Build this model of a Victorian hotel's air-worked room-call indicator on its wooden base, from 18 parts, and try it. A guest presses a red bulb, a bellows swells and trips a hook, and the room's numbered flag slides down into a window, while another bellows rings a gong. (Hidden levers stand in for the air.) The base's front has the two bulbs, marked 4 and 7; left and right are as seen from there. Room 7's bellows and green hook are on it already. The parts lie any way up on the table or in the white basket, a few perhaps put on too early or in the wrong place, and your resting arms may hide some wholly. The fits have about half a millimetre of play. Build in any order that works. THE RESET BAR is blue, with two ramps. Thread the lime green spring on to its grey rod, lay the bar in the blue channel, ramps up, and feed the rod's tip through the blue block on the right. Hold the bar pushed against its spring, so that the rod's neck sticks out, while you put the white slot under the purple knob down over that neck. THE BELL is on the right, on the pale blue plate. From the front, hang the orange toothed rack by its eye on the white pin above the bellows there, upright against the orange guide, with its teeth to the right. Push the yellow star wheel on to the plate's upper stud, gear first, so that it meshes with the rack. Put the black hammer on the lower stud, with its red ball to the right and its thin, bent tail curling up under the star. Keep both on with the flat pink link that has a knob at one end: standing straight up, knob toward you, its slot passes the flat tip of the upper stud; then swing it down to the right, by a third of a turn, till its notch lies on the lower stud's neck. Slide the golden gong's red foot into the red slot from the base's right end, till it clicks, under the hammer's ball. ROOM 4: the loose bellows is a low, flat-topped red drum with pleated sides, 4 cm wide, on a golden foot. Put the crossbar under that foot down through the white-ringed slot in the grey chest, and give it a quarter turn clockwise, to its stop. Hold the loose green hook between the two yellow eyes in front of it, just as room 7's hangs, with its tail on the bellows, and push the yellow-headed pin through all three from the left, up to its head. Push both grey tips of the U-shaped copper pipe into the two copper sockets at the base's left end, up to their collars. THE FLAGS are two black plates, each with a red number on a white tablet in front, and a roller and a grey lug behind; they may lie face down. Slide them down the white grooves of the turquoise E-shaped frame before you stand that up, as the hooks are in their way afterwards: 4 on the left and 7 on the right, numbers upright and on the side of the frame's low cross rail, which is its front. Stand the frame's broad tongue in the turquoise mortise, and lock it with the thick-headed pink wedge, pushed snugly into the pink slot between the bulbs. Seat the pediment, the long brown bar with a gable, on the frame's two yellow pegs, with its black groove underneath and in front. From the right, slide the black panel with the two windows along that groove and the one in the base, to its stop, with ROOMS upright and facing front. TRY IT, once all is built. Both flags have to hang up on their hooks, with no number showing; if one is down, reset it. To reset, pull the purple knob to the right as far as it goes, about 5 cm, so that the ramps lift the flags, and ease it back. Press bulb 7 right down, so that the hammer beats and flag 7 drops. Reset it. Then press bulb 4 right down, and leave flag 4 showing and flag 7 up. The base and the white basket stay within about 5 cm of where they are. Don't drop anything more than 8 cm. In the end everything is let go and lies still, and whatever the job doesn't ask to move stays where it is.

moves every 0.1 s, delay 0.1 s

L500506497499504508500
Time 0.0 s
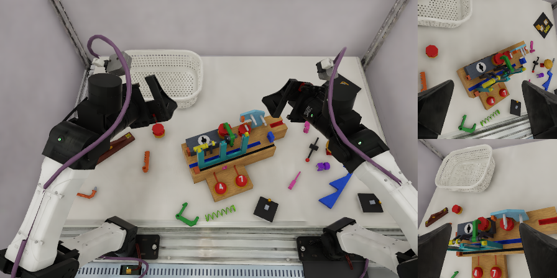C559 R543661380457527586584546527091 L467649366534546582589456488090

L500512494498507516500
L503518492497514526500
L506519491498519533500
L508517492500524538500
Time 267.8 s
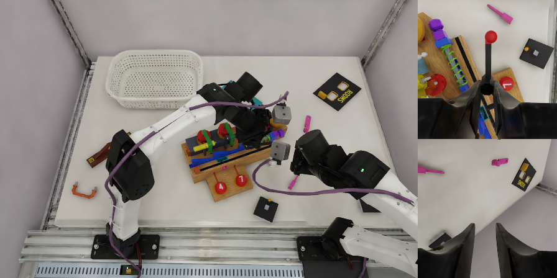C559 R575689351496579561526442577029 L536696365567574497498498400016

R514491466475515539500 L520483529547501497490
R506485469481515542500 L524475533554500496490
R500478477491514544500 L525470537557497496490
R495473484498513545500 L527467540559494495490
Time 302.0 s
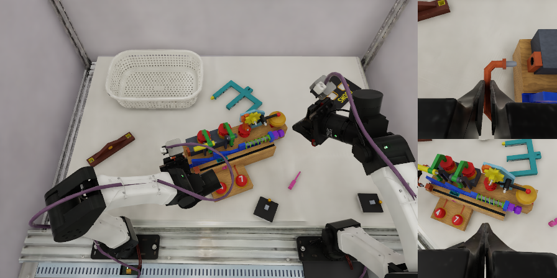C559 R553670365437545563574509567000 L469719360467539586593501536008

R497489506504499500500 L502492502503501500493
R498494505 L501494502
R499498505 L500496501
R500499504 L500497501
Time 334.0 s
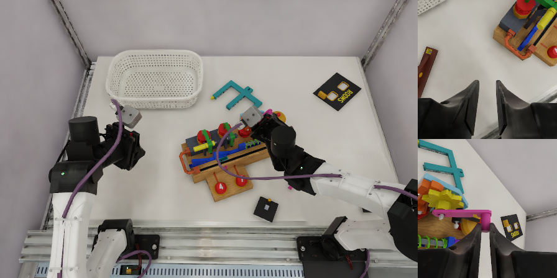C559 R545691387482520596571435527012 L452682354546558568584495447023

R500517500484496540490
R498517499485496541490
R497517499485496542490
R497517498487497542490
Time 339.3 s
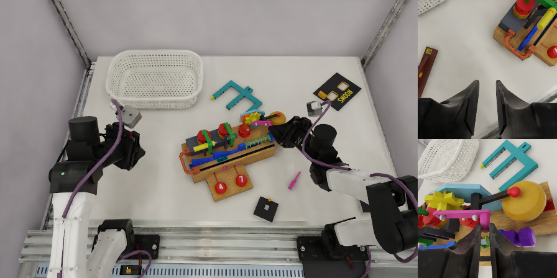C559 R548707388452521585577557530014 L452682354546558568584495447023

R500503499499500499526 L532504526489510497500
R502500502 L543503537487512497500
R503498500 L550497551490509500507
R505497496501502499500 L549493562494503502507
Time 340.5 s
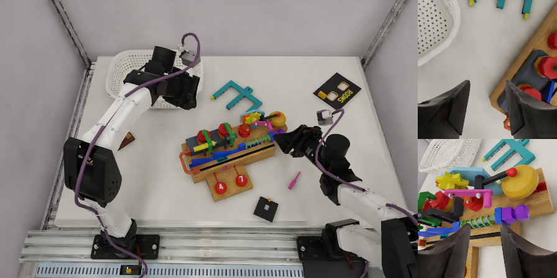C559 R553705378451521585577557530041 L485696408544573552583488445048

R501502499 L544528562508497503500
L553530552507500503500
L563528536507504503500
R501498501 L570526526507506502500
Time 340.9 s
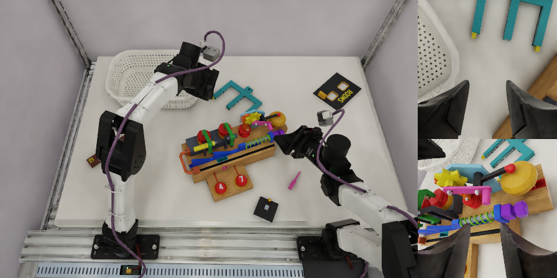C559 R553706378451522584577557530041 L502709423543573553582493443049

R501498501 L572524513507508502500
R501498501 L574523507507508502500
R501498501 L567523502507508501500
R501498501 L560523501506507501500
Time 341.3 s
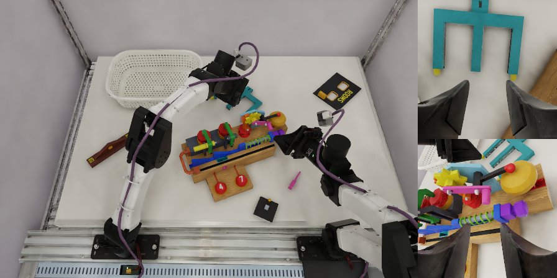C559 R553706378451522584577557530041 L526719423548572549574496433049

R501499501 L541523503505504500500
L527521508504501500500
L511512511504499500500
L504502512505498500500
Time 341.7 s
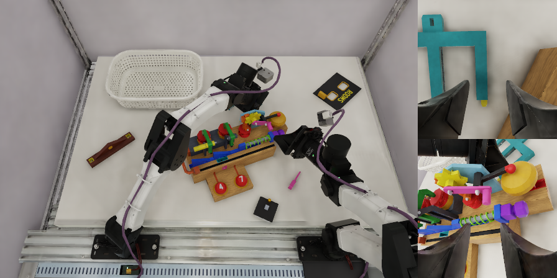C559 R553705378451522584577557530041 L538728420551573545569496428049

L500494513505497499500
L499491512505497499500
L499492511504497499500
L499492510504497499500
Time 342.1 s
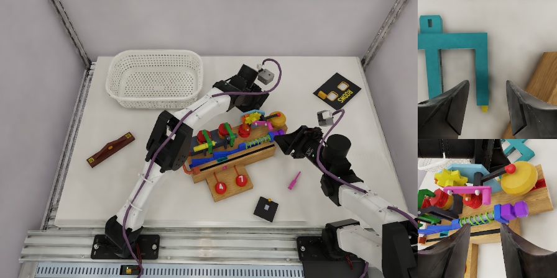C559 R553705378451522584577557530041 L538729421550573547570498429049

L499493509504498499500
L499496507503498500500
L499498504
hold
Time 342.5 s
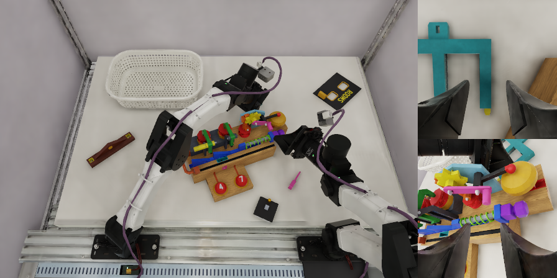C559 R553705378451522584577557530041 L538727423550571550571499429049

hold
L499502499
L500503498
L500503498
L500503498
L499503499
L499502499
L499502499
L499502499
L499502499
L499502499
L499502499
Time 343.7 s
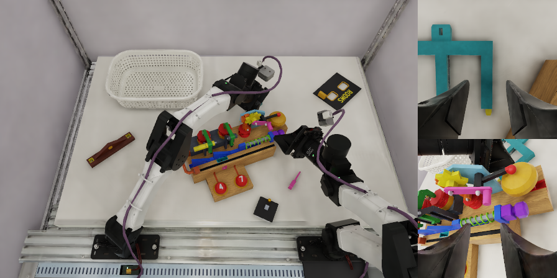C559 R553705378451522584577557530041 L538726424550570551571500430049

L499502499
L499502499
L500502499
L502509503499500500500
L504516507
L505520509499500499500
L506519509
L506513509
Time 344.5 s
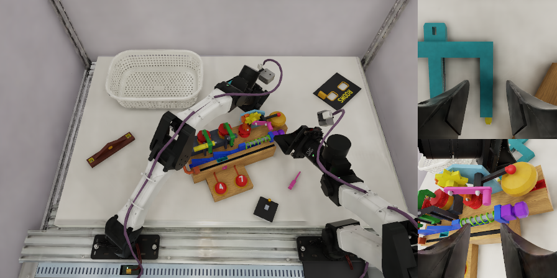C559 R553705378451522584577557530041 L539734424549573549571499430049

L507505511502500497500
L506497510503500496500
L504496508502500496500
L503496506502500497500
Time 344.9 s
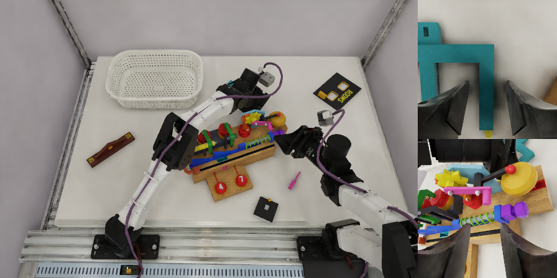C559 R553705378451522584577557530041 L540737426549572549571500430049

L503496505501500497500
L503496504501500497500
L504496504501500497500
L503496503
L503496503501501498460
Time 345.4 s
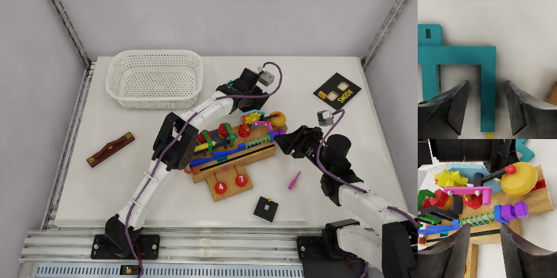C559 R553705378451522584577557530041 L540737427549571550572499430049

L502496501501501499460
L502497501501501499469
L501498500501500500490
L501498500501500500490
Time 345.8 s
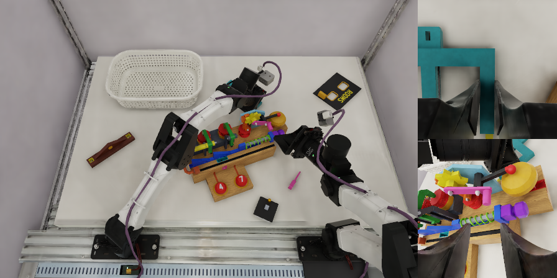C559 R553705378451522584577557530041 L541736427550571550571498430018

L501498500501500500490
hold
hold
hold
hold
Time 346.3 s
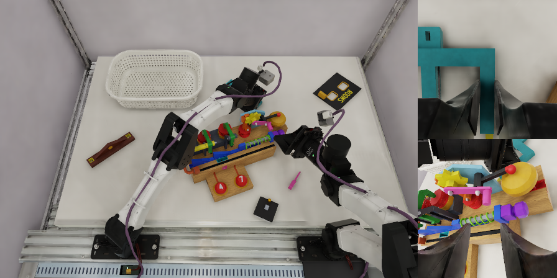C559 R553705378451522584577557530041 L541736427551570550571498430018

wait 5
R498510494498496492500
R496520488496491484500
R492527479495484473500
R490527473495478467500
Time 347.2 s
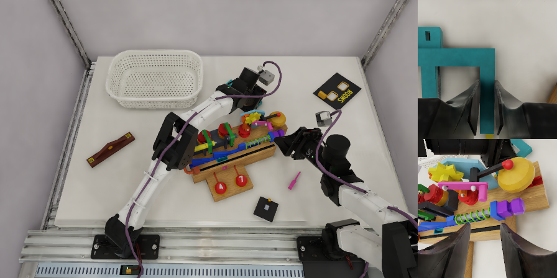C559 R554711376451530582581549531041 L541736427551570550571499430018

R485519469498471463500
R485511468501467462500
R485509465502462462512
R487511461501460462512
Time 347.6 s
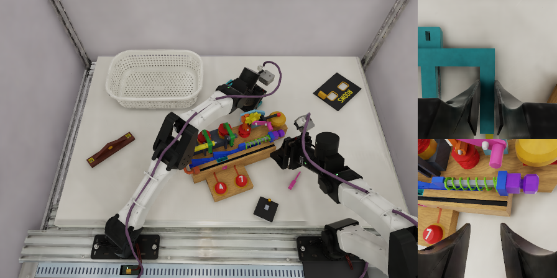C559 R549717367444550566582521553044 L541736427551570550571499430018

R490510459501458464517
R491509458501457465509
R494508458501456467514
R496507458501455468509
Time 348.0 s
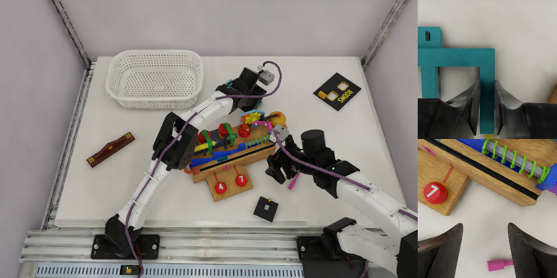C559 R545719357441567545557495582063 L541736427551570550571499430018

R498504459502454470514
R499501459502453471509
R500499460502452473514
R501497461501452474509
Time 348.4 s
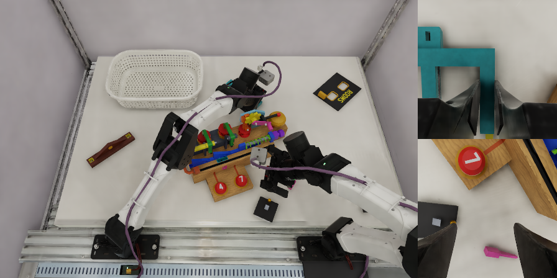C559 R543721346447582522513482598079 L541736427551570550571499430018

R503495463500451476511
R503493463500451477506
R503491464499450479500
R503491463499449480500
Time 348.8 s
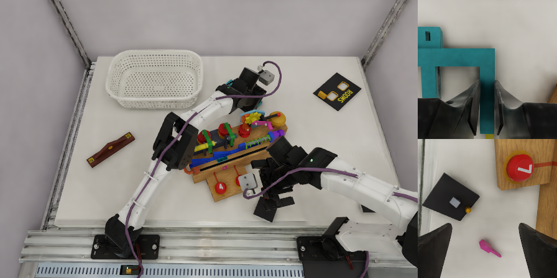C559 R541720337460592502463482591090 L541736427551570550571499430018

R502492465498450481500
R501494466498450483500
R497505469498456486500
R494514471498462489500
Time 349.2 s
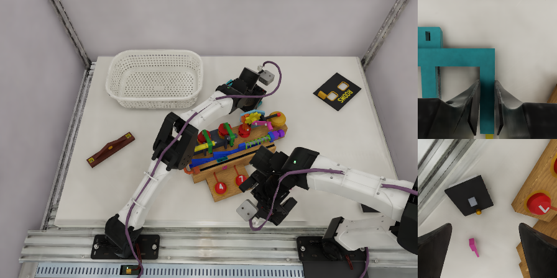C559 R538720329477596488423489563090 L541736427550570550571499430018

R501522474496474490500
R509526476495483491500
R514520483495492492500
R513512487496495494500
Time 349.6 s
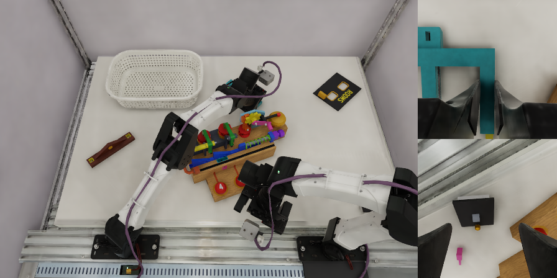C559 R538728323486598482411496546090 L541736427550570550571499430018

R507503491497497496500
R507501491497497496500
R508501490496498495500
R509502490496498495500
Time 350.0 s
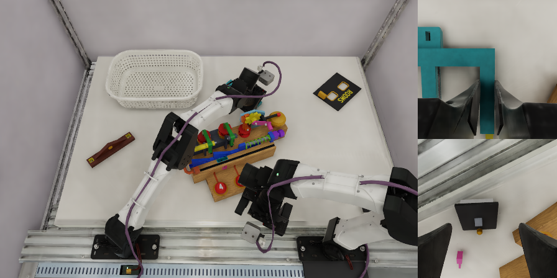C559 R537728324486598483411495545090 L541736427550570550572499430018

R509501490496498496500
R508501492497499496500
R506500493497499497500
R504500495
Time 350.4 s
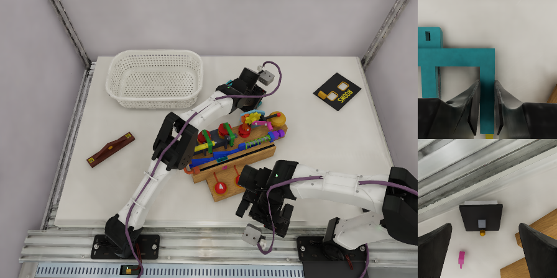C559 R539728322489598481410499543090 L541736427550570550572499430018

R502500497
hold
hold
hold
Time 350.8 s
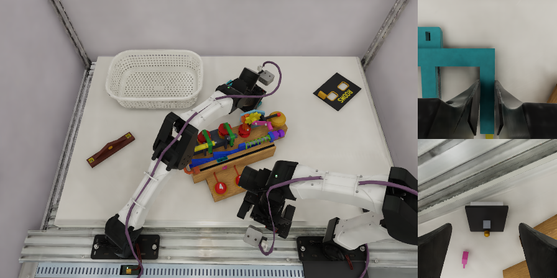C559 R539728321491598480410500543090 L541736427550570550572499430018

hold
hold
hold
hold
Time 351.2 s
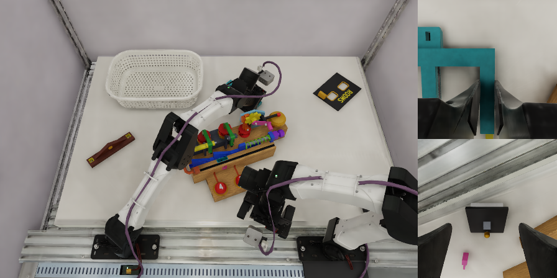C559 R539728321491597479410501543090 L541736427550570550572499430018

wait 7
R496508501501501502500
R493517501
R495523500
R497525498
R499521496500500500500
R499518496499501499500
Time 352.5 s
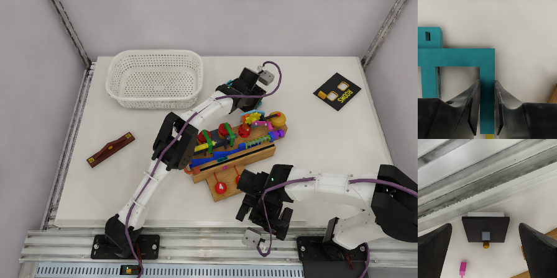C559 R539735321491597479410501543090 L541736427550570550572499430018

R500512497
R500507497
R501503497
R501502497
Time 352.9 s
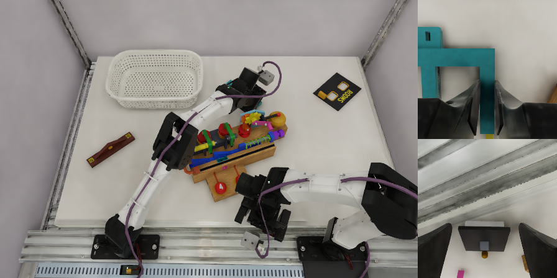C559 R538738321491597479409501542090 L541736427550570550572499430018

R502502497
R502502497
R502501497
R501500498500501500460
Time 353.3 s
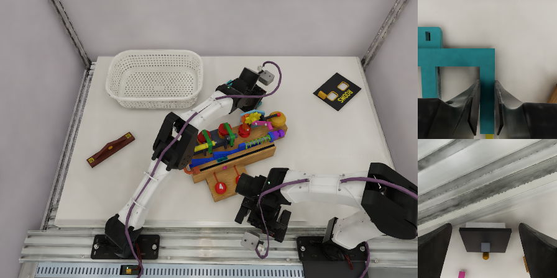C559 R539738320492597478410502543090 L541736427550570550572499430018

R500500499500500501460
R500499500500500501470
R500499500500500501487
R501499500500500500487
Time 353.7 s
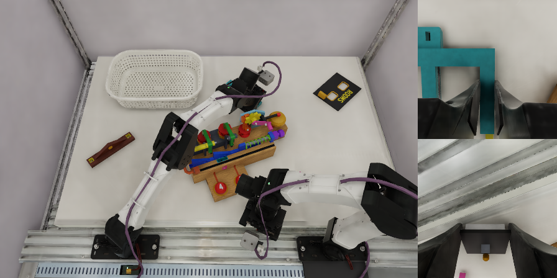C559 R539738320491597479410502544062 L541736427550570550572499430018

R501499500500500500487
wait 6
R500497500 L501491499499501499490
R501494500 L502483498499501497490
R501490499 L507465498499502493490
R500487499 L512447497500504489490
R496479500500500502490 L516423497501504483490
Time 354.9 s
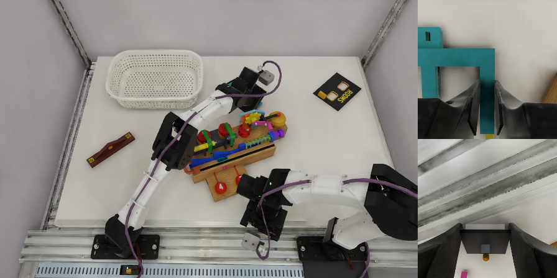C559 R540737319491597478410502544062 L541733426552571547570496429018

R492471502500501505490 L518406495502504479490
R482457505502504514490 L516397489501504476490
R475446507504508522490 L515397484499504475490
R477445509507514528490 L512404476495505475490
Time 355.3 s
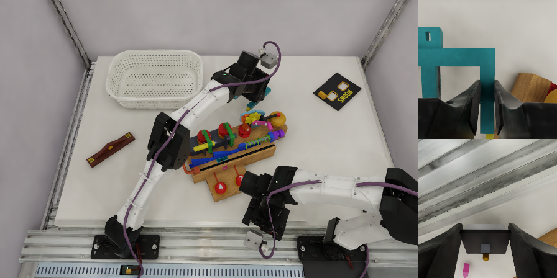C559 R538729319482596479411493545062 L546707423566558547566483427018

R480447513509520532490 L510410472491505475490
R485457519509526531490 L506417465486505476490
R489469523509529530490 L503420460483505476490
R491478529508532528490 L499421455478504477490
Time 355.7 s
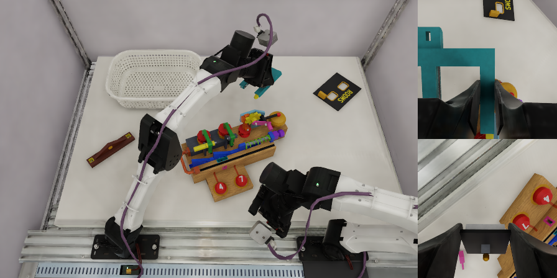C559 R535714321450587494428463558062 L548681415580546540558462428018

R489478535509534527490 L495420451475503477490
R487471542511535529490 L490422448469502477490
R486465547512536530490 L485427445463501478490
R488458550513535532490 L479433447457498479490
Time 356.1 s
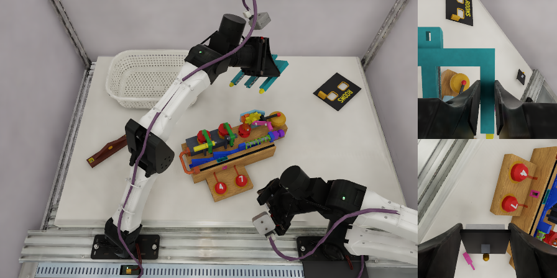C559 R535710327433573516457445572062 L545658401588536530547434441018

R489451551514535534490 L475438451453496481490
R489441550515533536490 L473449459450493484490
R489432547515532538490 L473462467448492487490
R491422543515529540490 L476480478447489491490
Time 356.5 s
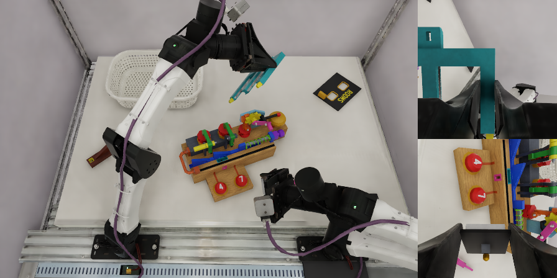C559 R534701337424550541494431572062 L535638388592530523536409477018

R492415539515527541490 L479492486447488493490
R492410531514523541490 L485513495448486497490
R491406524513519541490 L490531501449485501490
R487405515511513540490 L503558502455488507490
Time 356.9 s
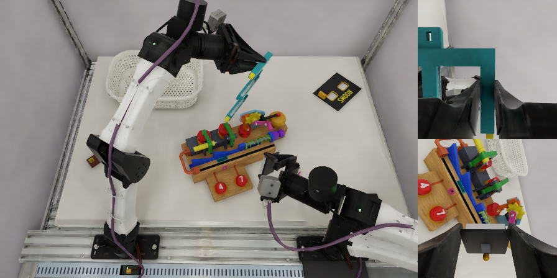C559 R531684344423522560528427563062 L528635384591536522531408524018

R485401509510509540490 L513578500461492512490
R481405503508504537490 L520591495469496515490
R478410499506500536490 L523592489477500517490
R480429499504497531490 L524586481484503516490
